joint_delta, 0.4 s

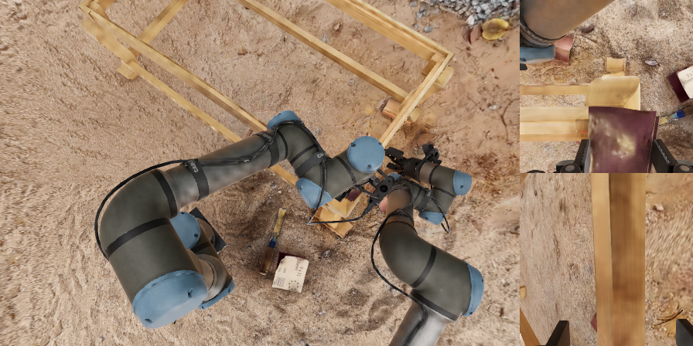R joints -69 -164 -63 -30 140 13, 742 81 158, -10 76 -64, 18 -62 -77, 88. L joints -98 -87 -115 -63 89 71, 442 69 490, 8 -5 -100, -98 -18 -7, 56. Camera 69 14 1554, 19 22 -96, 76 -65 0

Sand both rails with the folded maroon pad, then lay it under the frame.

R508485511512499511500 L500500500500500500459
